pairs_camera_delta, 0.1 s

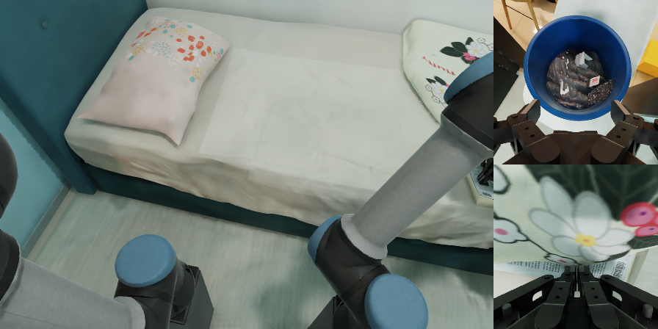R 755 41 1005, 0 61 79, 7 79 -61, 1. L -894 176 394, -41 62 67, -20 -78 59, 85. Camera 864, 0 -60 -80

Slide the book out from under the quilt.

R: position x=-1 y=+4 z=+3 grip=-1 | L: position x=+0 y=+0 z=+0 rotation rx=+0.1 ry=+0.0 rz=+0.0 grip=+1
